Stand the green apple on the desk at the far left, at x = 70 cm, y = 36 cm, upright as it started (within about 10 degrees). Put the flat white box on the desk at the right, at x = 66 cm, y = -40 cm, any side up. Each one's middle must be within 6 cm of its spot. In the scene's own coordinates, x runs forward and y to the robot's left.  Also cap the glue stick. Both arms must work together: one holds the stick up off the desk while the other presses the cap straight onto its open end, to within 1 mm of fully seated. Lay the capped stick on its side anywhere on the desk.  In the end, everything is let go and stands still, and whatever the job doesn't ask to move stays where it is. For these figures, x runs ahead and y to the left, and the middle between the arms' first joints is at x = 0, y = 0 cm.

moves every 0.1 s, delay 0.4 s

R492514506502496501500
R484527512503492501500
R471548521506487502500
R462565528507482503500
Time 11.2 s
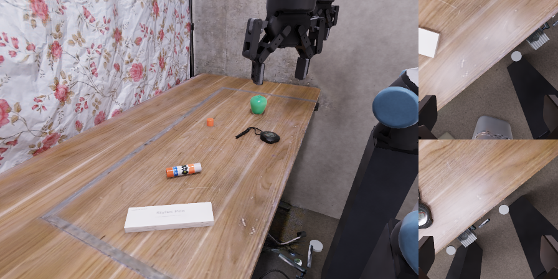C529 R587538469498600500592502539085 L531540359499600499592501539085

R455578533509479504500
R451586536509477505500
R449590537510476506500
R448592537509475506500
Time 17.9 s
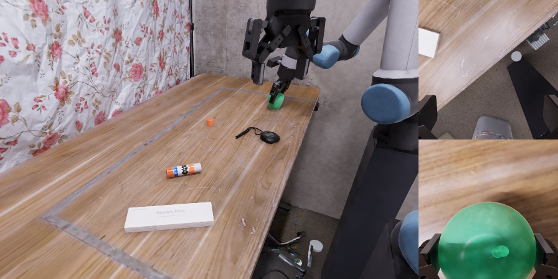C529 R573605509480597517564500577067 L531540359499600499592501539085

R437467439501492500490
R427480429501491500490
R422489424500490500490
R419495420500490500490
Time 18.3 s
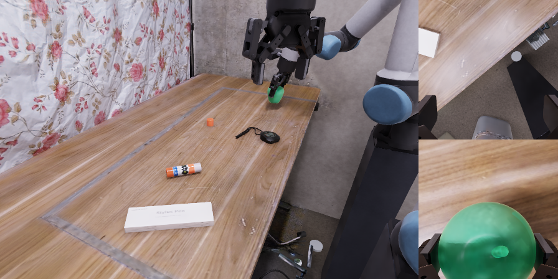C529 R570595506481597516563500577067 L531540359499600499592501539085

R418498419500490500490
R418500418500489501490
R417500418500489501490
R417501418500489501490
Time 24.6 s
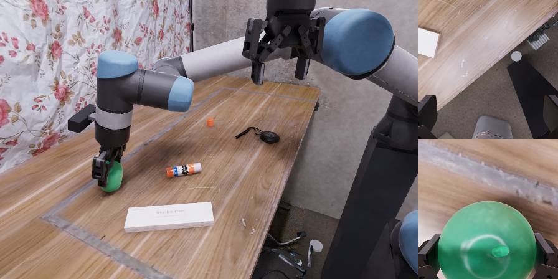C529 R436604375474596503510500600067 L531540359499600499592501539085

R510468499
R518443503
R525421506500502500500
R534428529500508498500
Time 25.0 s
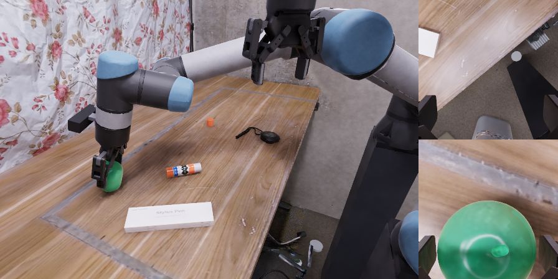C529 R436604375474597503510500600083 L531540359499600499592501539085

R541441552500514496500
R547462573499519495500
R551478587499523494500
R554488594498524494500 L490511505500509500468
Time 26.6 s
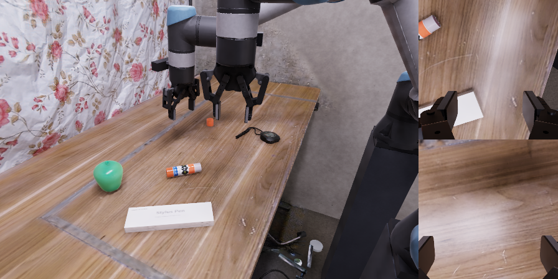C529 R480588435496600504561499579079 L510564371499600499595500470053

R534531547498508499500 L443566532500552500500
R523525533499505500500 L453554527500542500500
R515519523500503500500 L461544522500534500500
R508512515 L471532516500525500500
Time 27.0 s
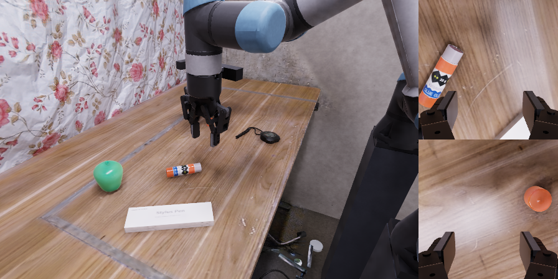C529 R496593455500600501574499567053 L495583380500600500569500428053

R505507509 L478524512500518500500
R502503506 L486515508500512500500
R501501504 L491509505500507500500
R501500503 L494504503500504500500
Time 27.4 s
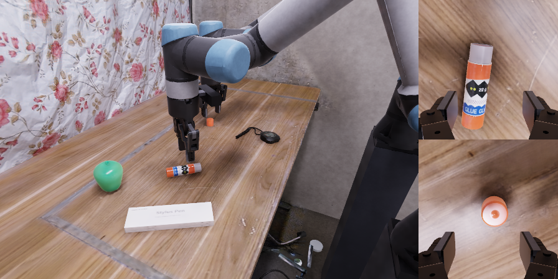C529 R502600464501600500578500563053 L483597387500600500538500407053

R501500503 L496502501
R501500502 L497500501
L498500500
hold
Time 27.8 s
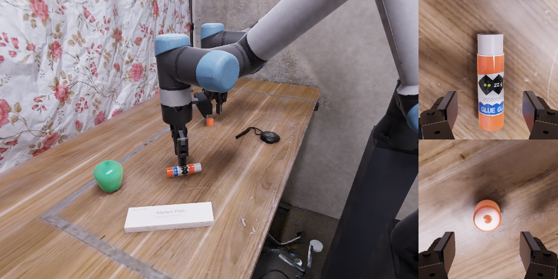C529 R503601465501600500578500563053 L480601389500600500526499403053

hold
hold
hold
R497504502 L502507500500499500500
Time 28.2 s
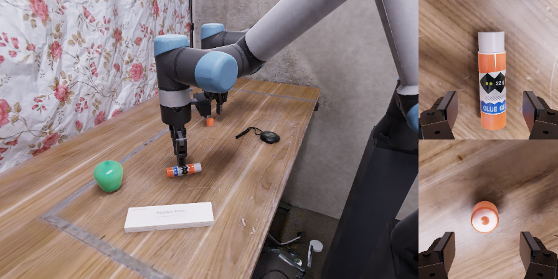C529 R503602465501600500578499562053 L479602389500600500525499403053

R494510504 L505514500
R492514505 L507519500500498500500
R491517506 L509522499
R492518505 L508522499
R494518504 L507521499
R496515503 L505518500
R497513502 L504515500
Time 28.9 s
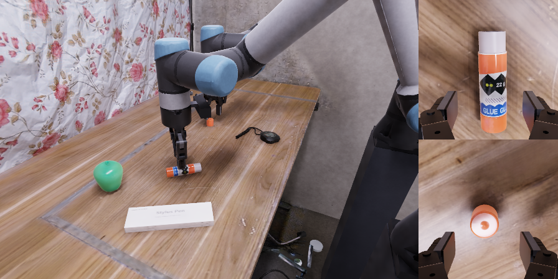C529 R503604466501600500578499562053 L479604389500600500526500403053

R498509501 L503510500
R499506501 L503507500
R499504500 L503504500
R500503500 L503503500
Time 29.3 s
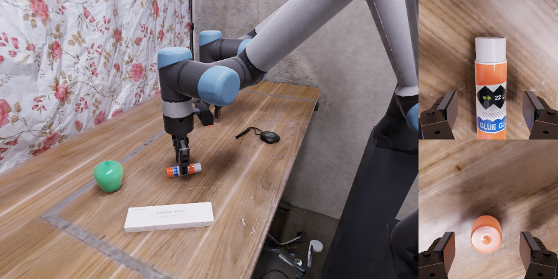C529 R502608467501600500578499562053 L480608389500600500527500404053

R500503500 L503502500
L503502500
L503502500
L502501500
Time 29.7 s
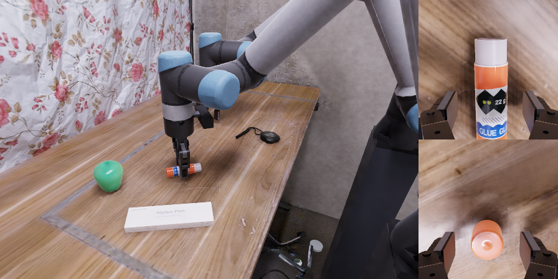C529 R501609467500600500578499562053 L480610389500600500527500404053

hold
hold
hold
hold
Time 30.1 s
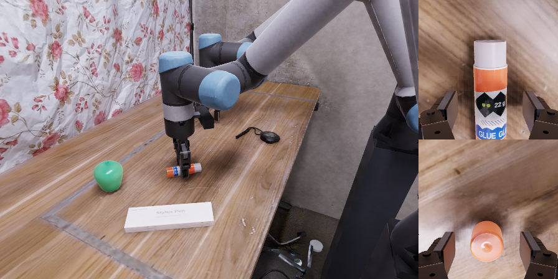C529 R501610467501600500578499562053 L481610389500600500527500404053

R500499500500500500460 L500500500500499500460
R500498500500500500460 L500499500500499500460
R500498500500500500460 L500499500500499500460
hold
R499498500500500501460 L500499500500500500460
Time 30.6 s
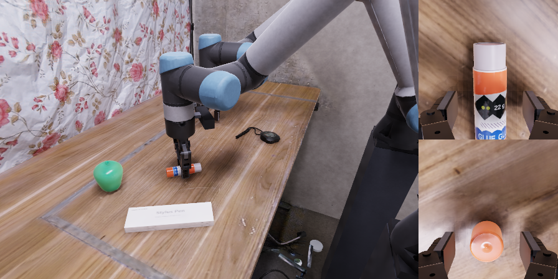C529 R501610467501600500578499562053 L481611389500600500526500404053

R499498500500500501473 L499499500500500500470
R499481500500500501475 L499482501501500500475
R499465500500500501475 L500466501501500499475
R500443488496500505475 L502454514505493487475
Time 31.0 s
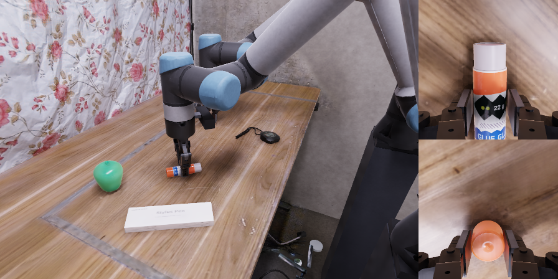C529 R501610467501600500578499562026 L481611389500600500527499404027

R499426476492500509490 L505448527509487476490
R499426452484500519490 L508455539515480464490
R499432431478500527490 L510464548520476457490
R500441414472500534490 L510473550522475456490
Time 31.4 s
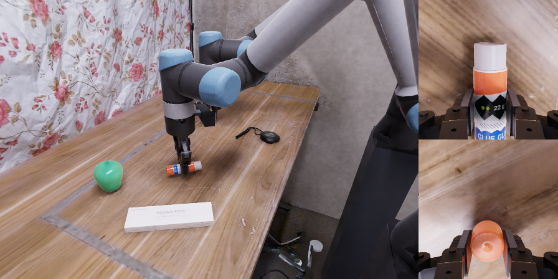C529 R501606467500600500578500562025 L482608389501600500528499404025

R500448403469500538490 L508480550524475457490
R500455402469500538490 L506485543521478464490
R501459404470500537490 L504489535519482471490
R498473420476499529490 L502492526515486479490
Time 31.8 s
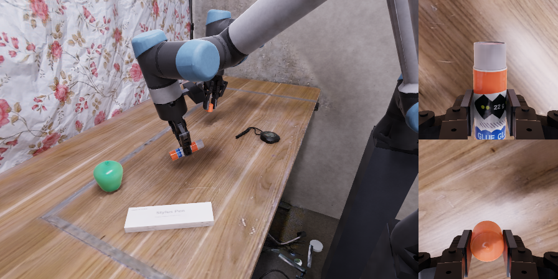C529 R500590458487599489577517561025 L484597397526596512540500408025

R495486434482499522490 L500494519511490485490
R493497453488499514490 L499497512507494490490
R492506468493499508490 L499498507504496494490
R494508480496499504490 L499499503502498497490
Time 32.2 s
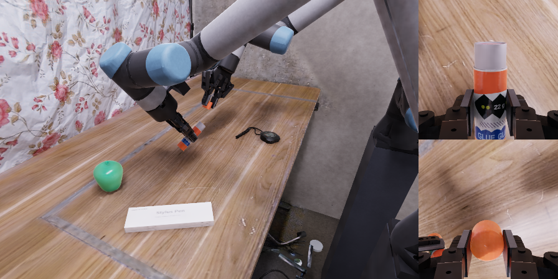C529 R499579435457584466566555552025 L487593408550580534557500418025

R497508488
R499507492
R500506495
R501505496
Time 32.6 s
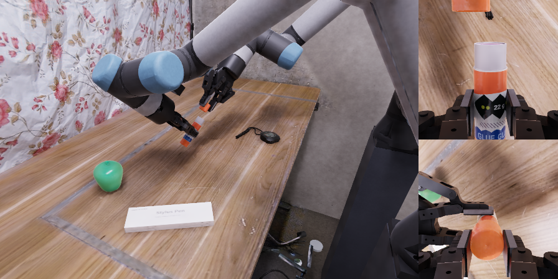C529 R497576423445572457556570545025 L487592412555572543562500421025

R501505497
R501504497
R501503498
R501502498
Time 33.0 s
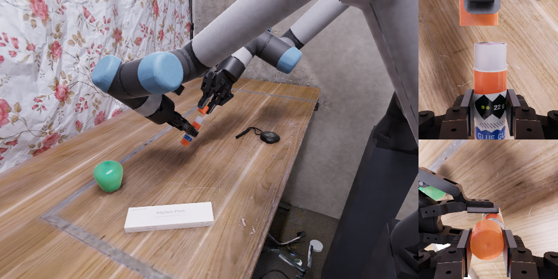C529 R496577421444571456555571545025 L487592412555571544562499422025

hold
hold
hold
hold
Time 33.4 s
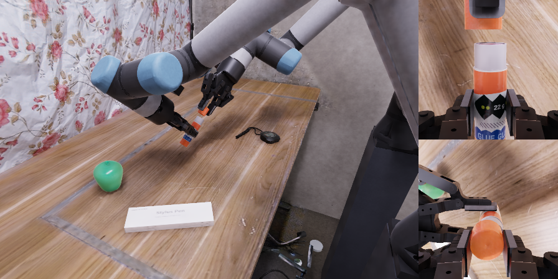C529 R497578420445571456555571544025 L487592412555571544562499422025

hold
R501501500
R502502499
R501503498
R500504498
R499504498
R498504498
R497505498
R497505497
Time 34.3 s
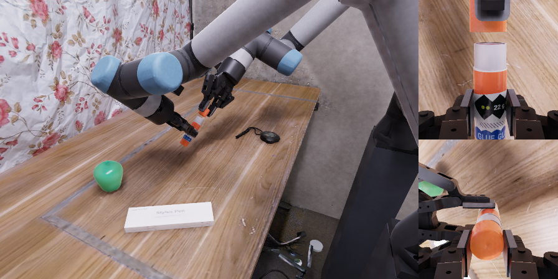C529 R497578420445571455555571544025 L487592412555571544562500422025

R495506497
R494506496
R493507496
R492508495
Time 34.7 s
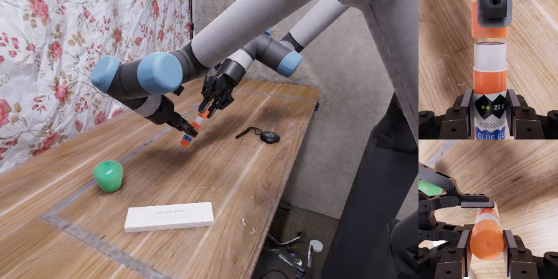C529 R497579419445571455555571544025 L487592412555571544562500422025

R492508495
R492509495
R493508495
R493507496
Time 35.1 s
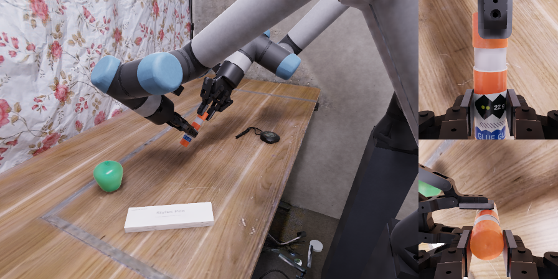C529 R496581418445571455555571544025 L487592412555571544562500422025

R495505497
R496503498
R497502499
R498502499
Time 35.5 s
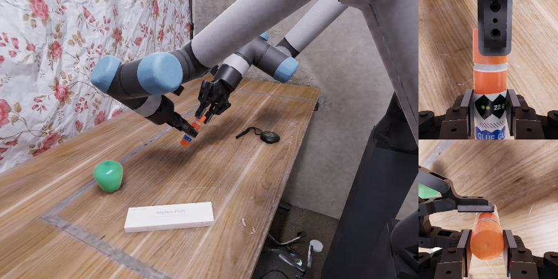C529 R494583417445571455555571544025 L487592412555571544562500422025

R498502500
R498502500 L501499502
R498502500 L501499502
R498501500 L501499502
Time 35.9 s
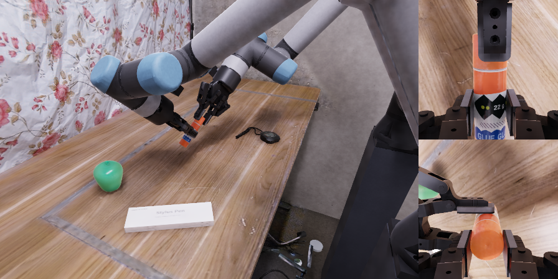C529 R494584416445571455555571544025 L486592412555571544562500422025

R498501500 L501499502
R498501500 L501499502
R498501500 L501499502
R498501500 L501499502
L501499502
L501499502
R499500501500500500527 L501499502
R500499501500500500527 L501499502
R501498502500500500527 L501499502
R501498502500500500527 L501499502
R509487509500500500522 L501499502
R517476516500500500508
R531465527501503499500 L500503500496500506490
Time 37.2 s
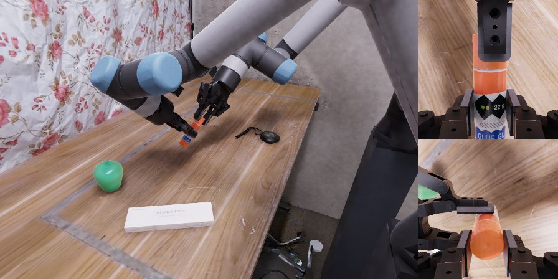C529 R494584416445571455555571544027 L486592412555571544562500422025

R543458537502505497500 L499506500491500512490
R556459547505510494500 L499511499483500521490
R566462554506515492500 L498515498477500528490
R573467559508518490500 L497518497472500534490
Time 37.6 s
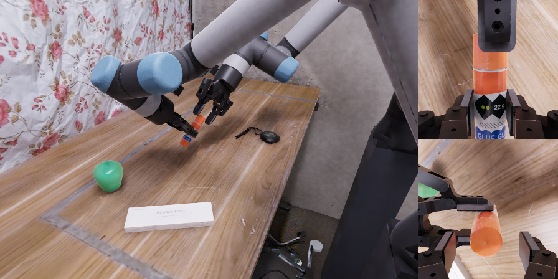C529 R495582418445571455555571544052 L486592412555571544562500422025

R577470562508520488500 L496520496469499538490
R580472564508521487500 L495522496470499538490
R581473564508522486500 L495524496471499537490
R576475560507521487500 L496526496478499530490
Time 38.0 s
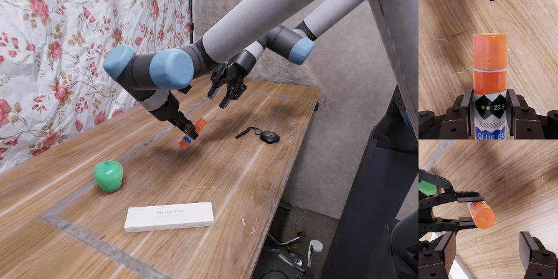C529 R508572428445574461561567542052 L487595412544583534562499421025

R571477555506520487500 L496528497483499523490
R559481546504516489500 L497526497490500514490
R549485537503513491500 L498523498494500508490
R536489527502510494500 L499520498497500504490
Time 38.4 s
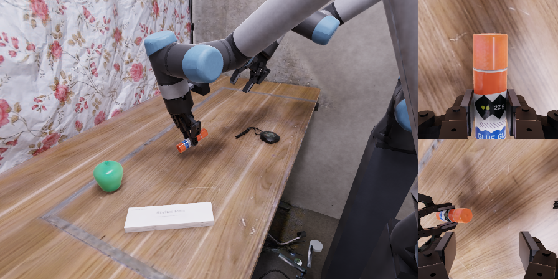C529 R526566443448582475574557534052 L486601411516598511562499422025

R527491520502507495500 L500516498
R517494513501505497500 L500512498
R511496508501503498500 L500508497
R506497505 L500506497
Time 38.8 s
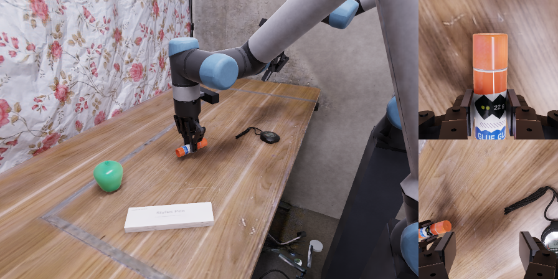C529 R542561455454588486584548524052 L485607411501600501562500422025

R503498503 L500504497
R502498502 L500503497
R501498502 L500503498
R501498502 L500502498
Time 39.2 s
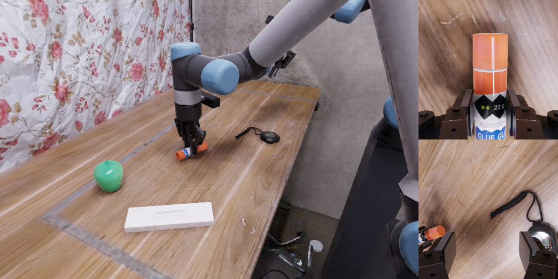C529 R546560457456589488586545522052 L485609411501600501562500422025

R501499502
hold
hold
hold
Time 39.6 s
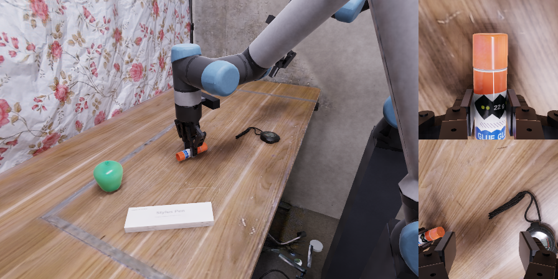C529 R546560458456589489587545521052 L485610411500600500562500422025

hold
hold
R511496509500504498500 L499499500500500500527
R524492518501508496500 L499499500500500500527
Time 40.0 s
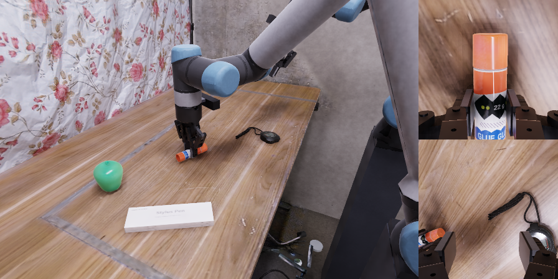C529 R547559458456589489587545521052 L485610411500600500562500422025

R543486533501514492500 L499499500500500500527
R558482545502520489500 L499499501500500500527
R569478554501524486500 L499482501500500500527
R576476559501526485500 L500466501500500500512
R579474561500527484500 L500455481500505500500
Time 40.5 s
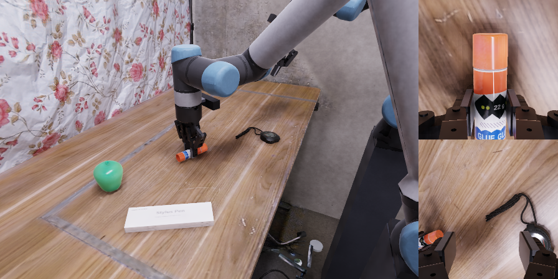C529 R549559460457590491588544519052 L485610411500600500562500422025

R581473562500528484500 L501450462500511500500
R582472562499528484500 L502459436500518501500
R583472562498528484500 L503470417500524501500
R583472562497528484500 L504481403500528500529
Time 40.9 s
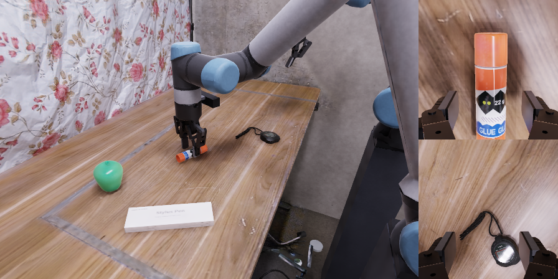C529 R564554472466594498594534503052 L485607411501600500562499422052

R583472562496528484500 L504488396500530500529
R578474558495526485500 L504494392500531500529
R573476554495525487500 L505498391500531500529
R560480545495521489500 L505509399500527500521
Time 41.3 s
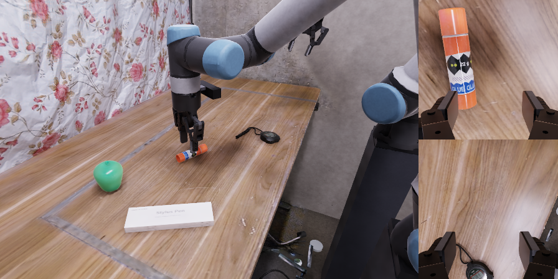C529 R584548487479598504596521480052 L485597398500600500552500414052

R549484537495517491500 L505519408500524500506
R536488528496512494500 L504526428501517500500
R526491521497509496500 L503530445501512501500
R516494513498506497500 L503527463501507501500
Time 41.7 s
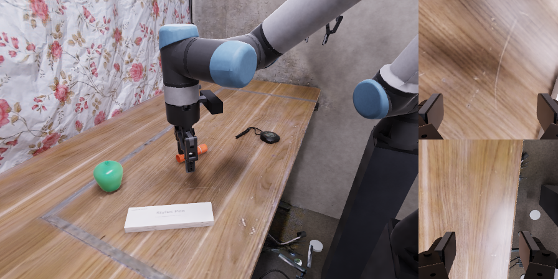C529 R605541503494600503590507457052 L485595369500600500525499403081

R510496508499504498500 L502524476500504500500
R505498505 L502517486
R502499503 L502511492
R501500502 L502507495
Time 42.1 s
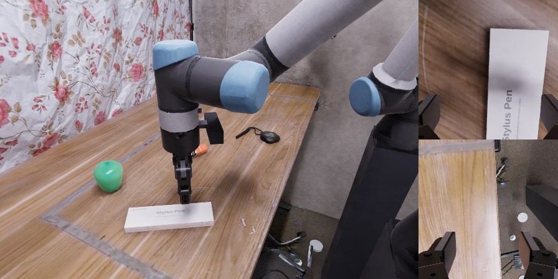C529 R613539508499600501586501448052 L486600354500600500513500401081

L501504497
L501502498
hold
hold
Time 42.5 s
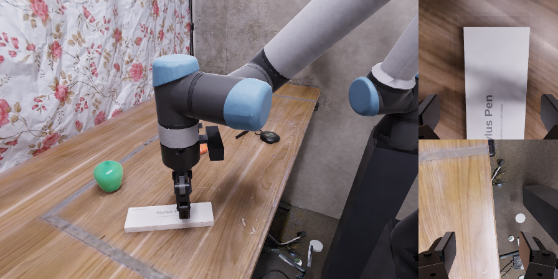C529 R615538510500600500584500446052 L486605349500600500510500401081

hold
hold
hold
L507507500
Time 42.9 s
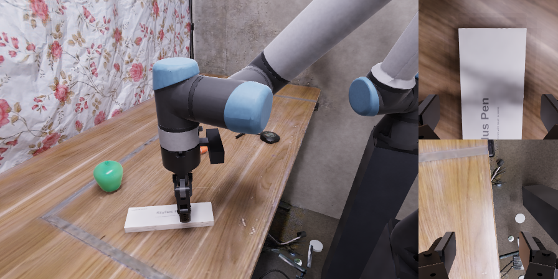C529 R615538510500600500584500446052 L486606349501600500510500400081

L514515500
L513519500
L511521500
L507518501
L504514501
L502510501
L501506501
L501504501
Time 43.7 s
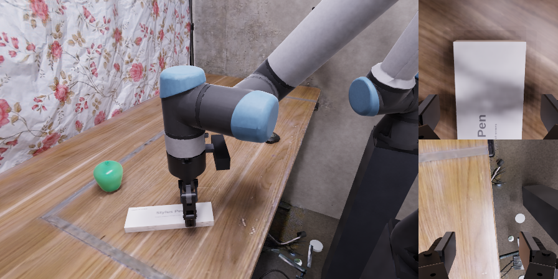C529 R615538510500600500584500446052 L489609348500600500510500401081

L500502501
hold
hold
hold
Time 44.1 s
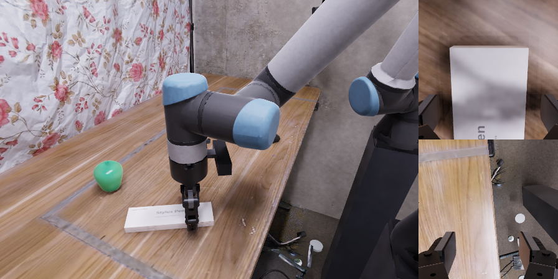C529 R615538510500600500584500446052 L490612348500600500510500401081

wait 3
L500499500500501500460
L500499500500501500460
L500499500500501500460
hold
L500499500500500501460
